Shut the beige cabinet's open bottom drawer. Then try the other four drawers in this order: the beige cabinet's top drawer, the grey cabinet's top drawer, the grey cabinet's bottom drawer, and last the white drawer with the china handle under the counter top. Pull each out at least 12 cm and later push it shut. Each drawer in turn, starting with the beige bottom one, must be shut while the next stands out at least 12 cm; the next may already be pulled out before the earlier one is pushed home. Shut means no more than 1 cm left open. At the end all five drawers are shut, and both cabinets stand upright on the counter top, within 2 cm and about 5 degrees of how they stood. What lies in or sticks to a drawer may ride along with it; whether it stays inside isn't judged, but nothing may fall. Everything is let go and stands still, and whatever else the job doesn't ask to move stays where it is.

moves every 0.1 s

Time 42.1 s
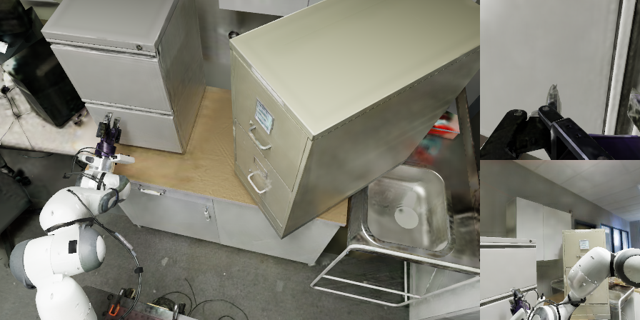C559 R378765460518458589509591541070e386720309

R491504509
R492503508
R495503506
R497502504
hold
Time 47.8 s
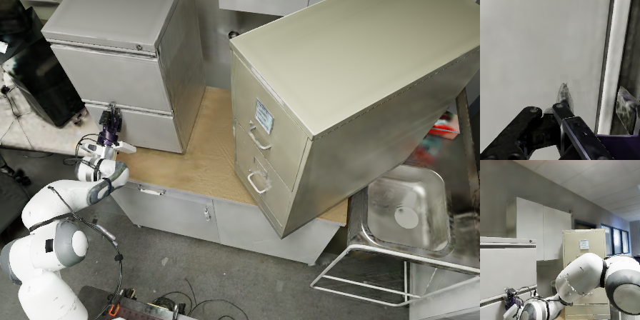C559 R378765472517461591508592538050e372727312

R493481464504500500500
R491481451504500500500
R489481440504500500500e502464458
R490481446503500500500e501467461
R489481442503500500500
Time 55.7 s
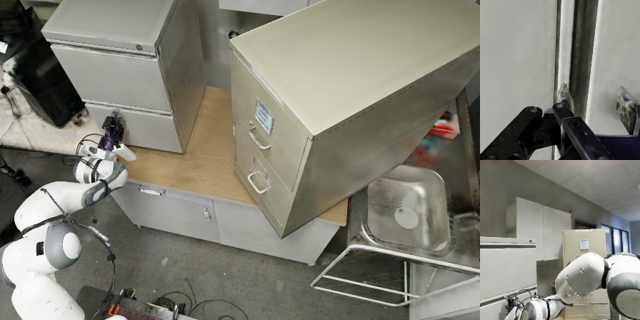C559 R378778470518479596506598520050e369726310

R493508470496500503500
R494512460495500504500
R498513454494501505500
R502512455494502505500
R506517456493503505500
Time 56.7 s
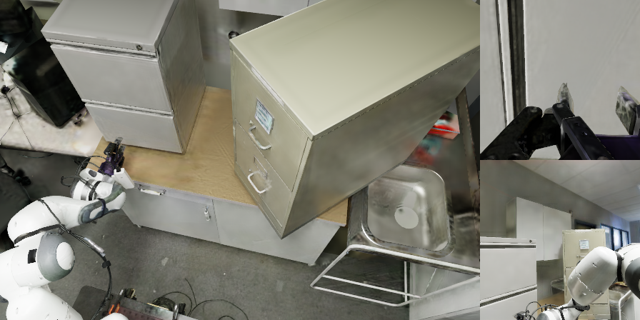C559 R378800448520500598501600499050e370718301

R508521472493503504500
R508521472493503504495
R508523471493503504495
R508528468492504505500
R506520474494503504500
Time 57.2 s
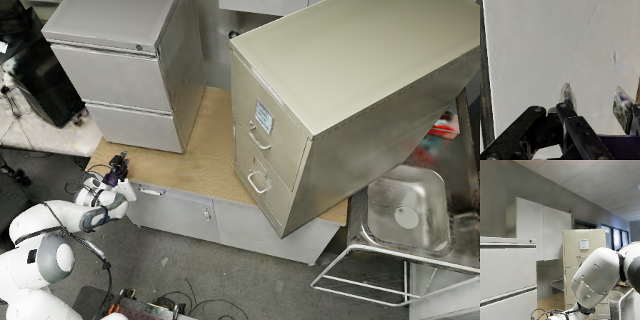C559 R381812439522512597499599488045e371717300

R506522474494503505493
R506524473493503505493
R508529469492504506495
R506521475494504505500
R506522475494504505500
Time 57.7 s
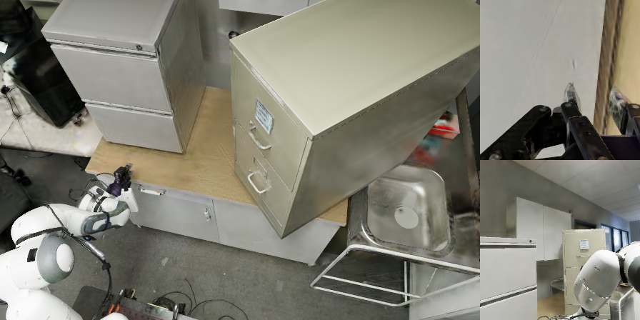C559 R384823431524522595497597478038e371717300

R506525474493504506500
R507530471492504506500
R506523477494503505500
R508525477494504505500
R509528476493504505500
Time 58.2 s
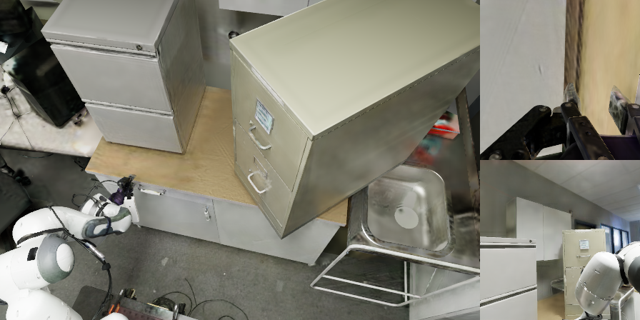C559 R386834422524533591493594468038e371717300

R510534474492504505500
R508527480494504504500
R508529480494504504500e504504507
R508532479493504505500e504505509
R510537475492505505500
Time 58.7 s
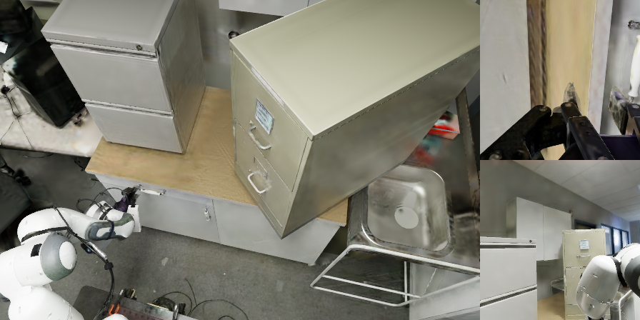C559 R388846414525543586490590458038e371718302

R509528481494504504500
R507531487496504503500
R505536492497503503500
R505540494498503503500
R504533498499502503500
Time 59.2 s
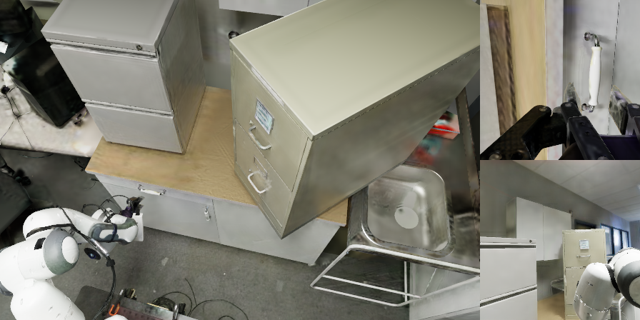C559 R390859407527551582487586451038e370722306

R503527509e496520521
R502520517
R502516521503501501500
R502514521503501501500
R501512519503500501500
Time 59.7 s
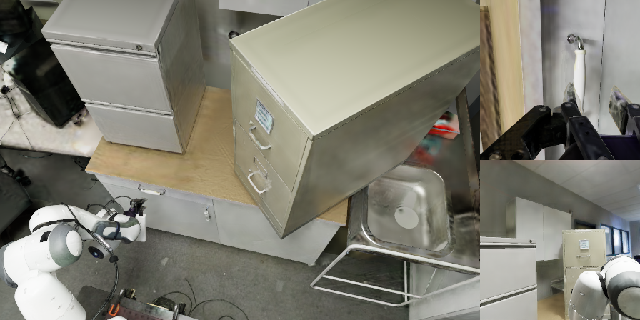C559 R391866410527552581486585450038e369728312

R501510515503500502500
R501507514503500502500
R501505515503500502500
R501504516503500501500
R500504516
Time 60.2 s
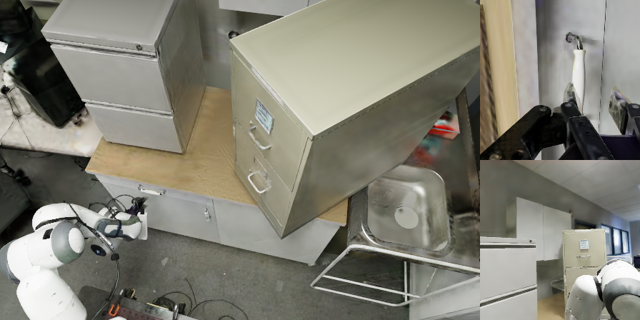C559 R391869413527551581486586451038e368731315

R500504514
R500503511
R500502508
R500500507
R500499506
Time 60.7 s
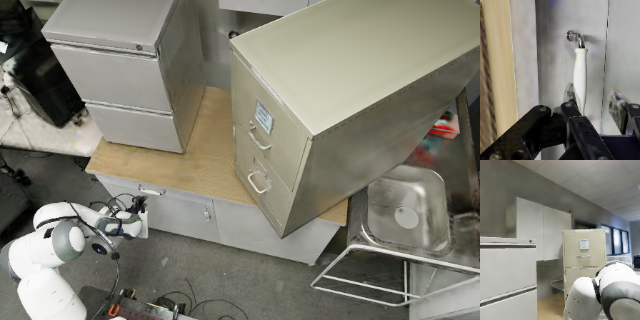C559 R391870415527551582486586451038e368733316

R500499505
R500500504
R501500502
hold
hold
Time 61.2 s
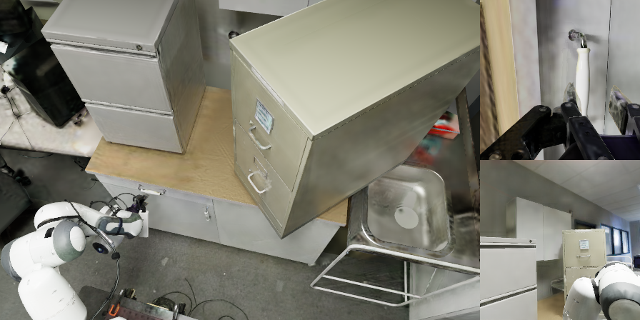C559 R391870416527550582485586452038e368733316

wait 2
R500500503
R501502505
R502506512
R504510518
R506515524
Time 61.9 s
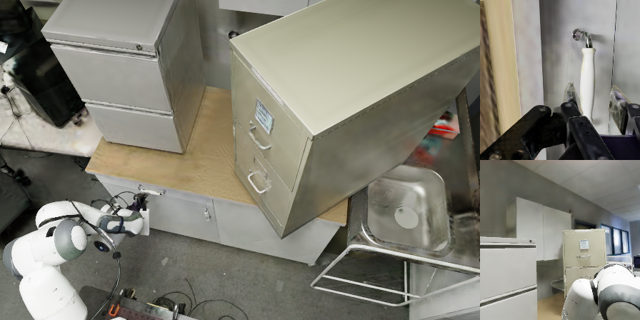C559 R392871419527549583485587453038e368735318

R506519528
R506520527
R505520525
R503517520
R502514516
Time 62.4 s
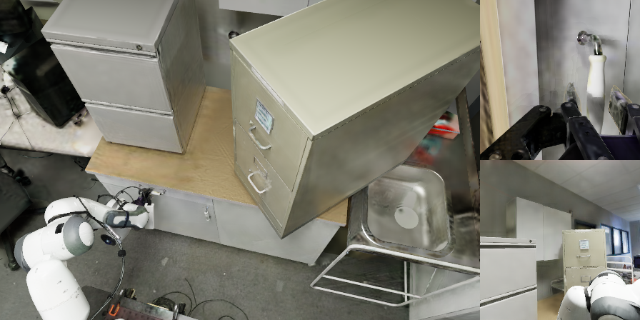C559 R395876428527548583486588454038e369743323

R500510510497500501491e507510508
R499507506497500501491e506505505
R499504503497500501475
R499502501497500500482
R498502500497499500474
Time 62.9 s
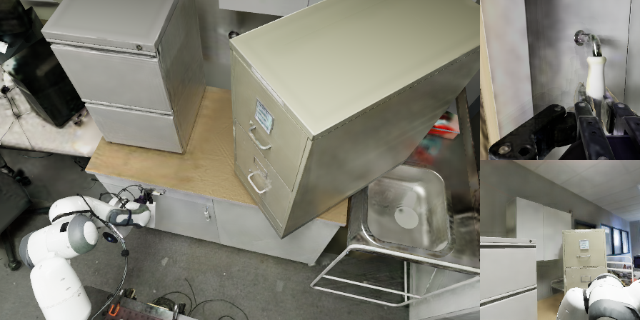C559 R395878430527549583484587454015e370745325

R498501500498499500483
R498499498498499499487
R497498496498499499487
R495498486498499499487
R493498476
R489498461
R486498447
R485498443
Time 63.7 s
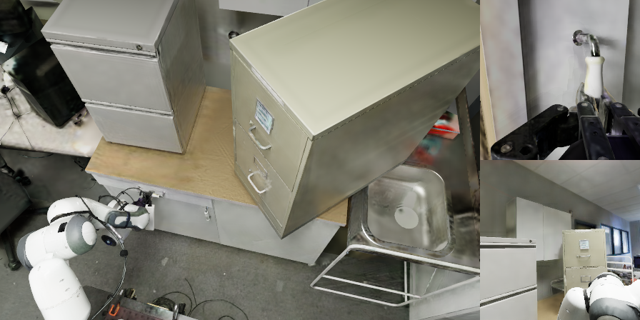C559 R394878426527549583485587454013e370743324

R484498436
R483498433e495470478
R483498432e496471478
R486498445
R486498448
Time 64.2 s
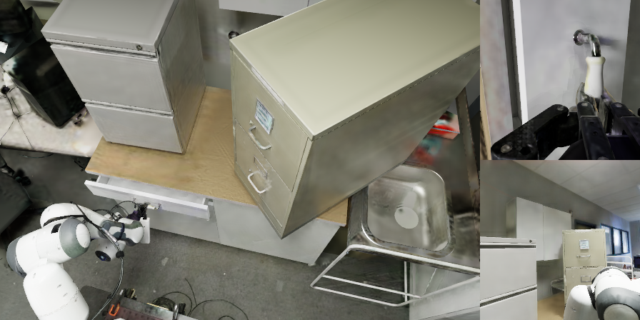C559 R391878411526549583486587453013e368737319

R487498452
R488498455
R489498457
R489498460
R490498464
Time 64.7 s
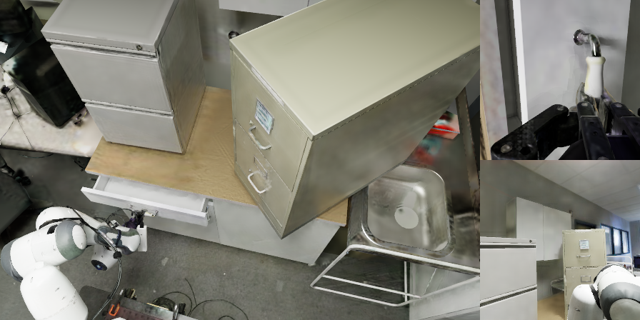C559 R389878403526549583486587453013e367734317

R491498467
R491498469
R491498470
R492498471
R492498475
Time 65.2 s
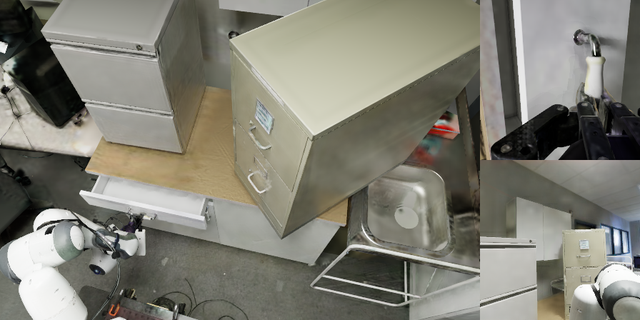C559 R388878399526549583486587453013e367733316

R493498479
R494498481
R494498481
R494498481
R494498481
R494498481
R494498483
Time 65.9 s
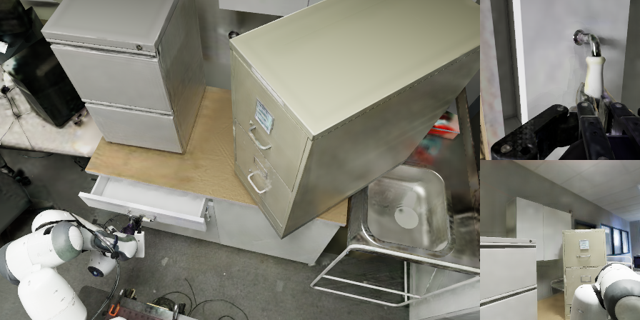C559 R388878396526550583486587452013e366732315

R495498487
R497498493
R498498500
R499498504
R499498506
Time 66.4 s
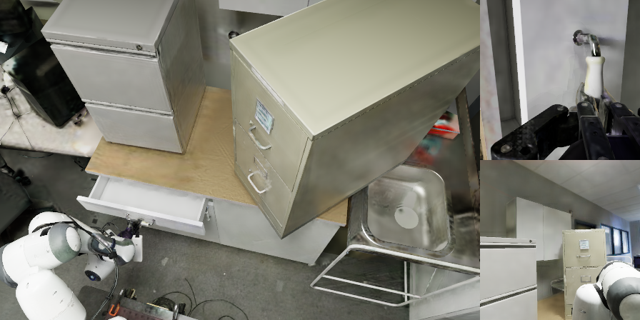C559 R387878392527551582485586451013e366731314

R499498506
R499498506
R499498506
R499498506
R499498506
R499498506
R499498506
R500498511
R502498516
R505498531
R508498545
R508498544
R510498552
R511498557502498498490
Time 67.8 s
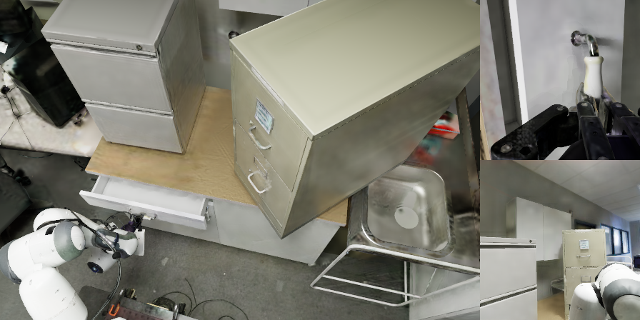C559 R388878400528551581482586452013e368733316

R511498560501497498490
R512498564501497498490
R513498567501497497490
R511498557501496497490
R510498554501496497490e512520517
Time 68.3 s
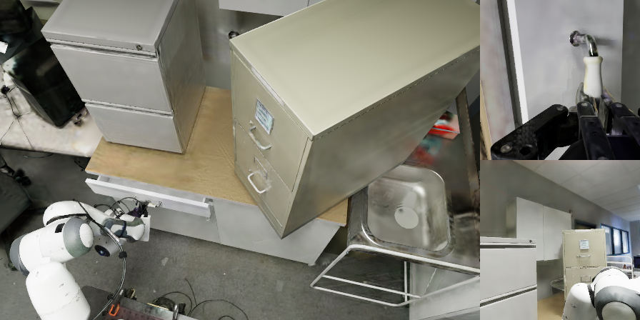C559 R392878416528552581480586452013e371738321

R509498550501496497490e512519516
R508498546501496496490
R507498543501496496490
R506498537501496496490
R505498532501496496490
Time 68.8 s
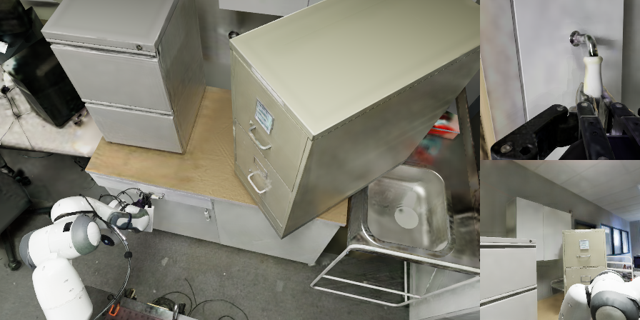C559 R394878426528551581480586452013e373742324

R504498527501496496490
R503498524501496497490
R503498523500496497490
R503498523500496497490
R503498523500496497490
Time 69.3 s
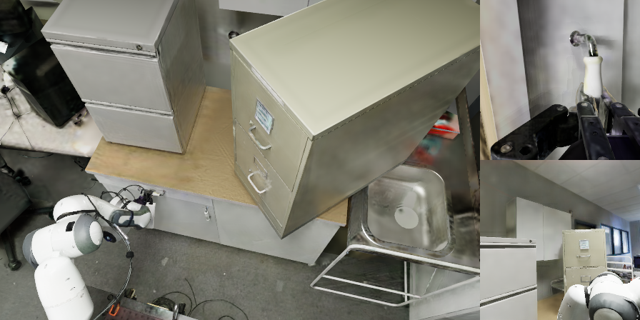C559 R395878429528551581480586453013e374744325

R503498522500496497490
R502498520500496496490
R502498518500496496490
R501498514500496496514
R500498510500496496514
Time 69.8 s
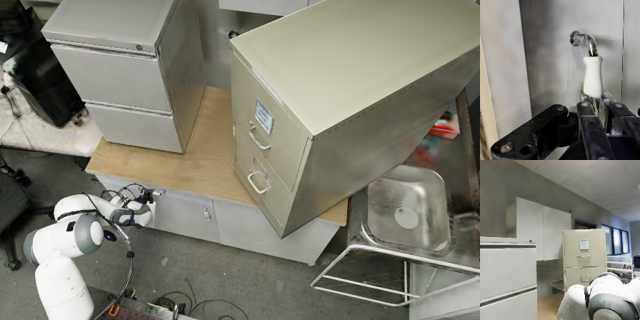C559 R395878430527551581480586453017e374744326

R499498507500496496525
R501500500500497496518
R503495490500497496509
R504489481500498495500
R503481469500498495500
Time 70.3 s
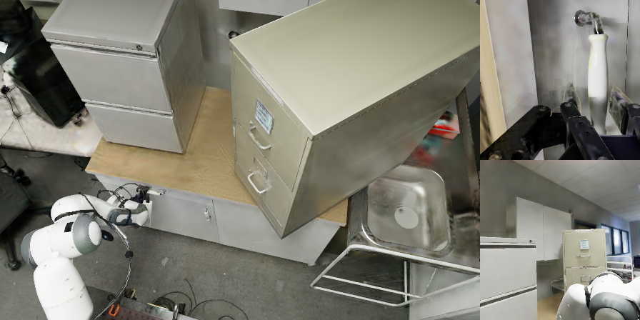C559 R390876430525550583481586453038e373742324

R503476457499499495500
R503465449499499495524e506453468
R505456444499500495524e510446460
R507451445498500495540
R509449447498501494538
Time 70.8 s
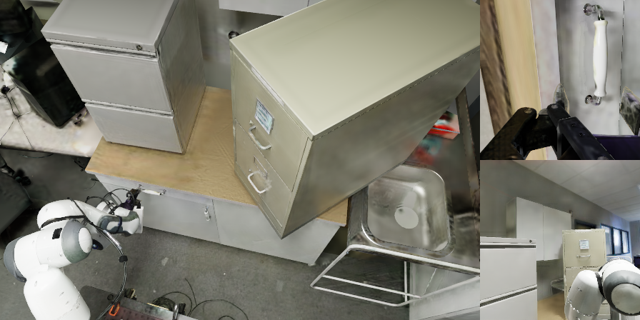C559 R384862418523550583481586454062e374728314

R512459456498501494530
R514471463498501494521
R517486472498501494513
R519498480497501494500
R520504485497502493500
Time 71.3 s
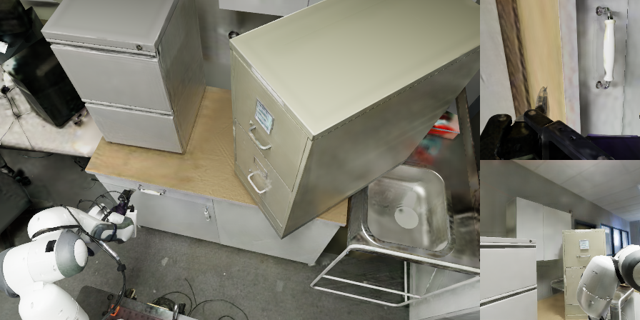C559 R383851410523550584480587454087e377717304

R519507489497502493500
R519507490498501493500
R518507491498501494500
R516506492498501495500
R511504495499501497500
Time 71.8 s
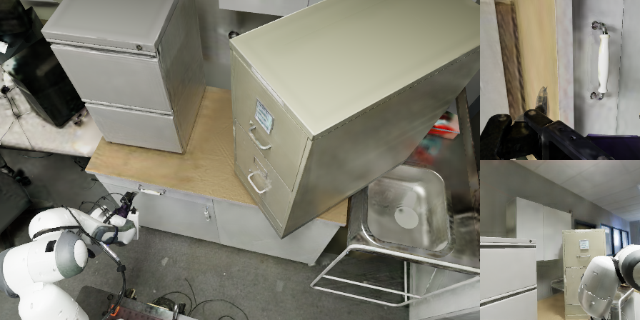C559 R387852408526550583484586453087e378717304

R505502498
hold
R499501501
R499501501
hold
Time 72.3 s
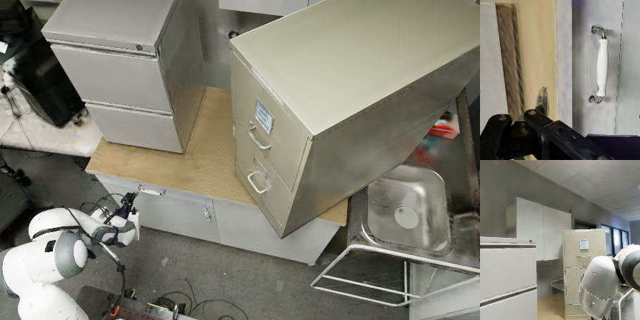C559 R387852407526550583485587453087e377717303

hold
hold
hold
hold
hold
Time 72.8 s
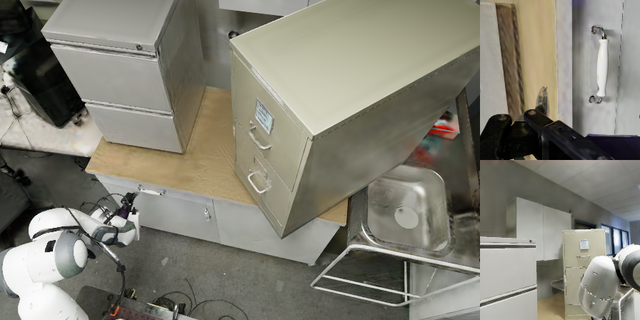C559 R387852407526550583485587453087e377717303

hold
hold
hold
hold
hold
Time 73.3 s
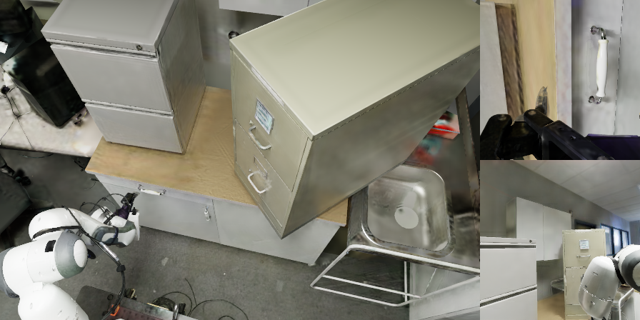C559 R388853407527550582485587452087e377717304

done
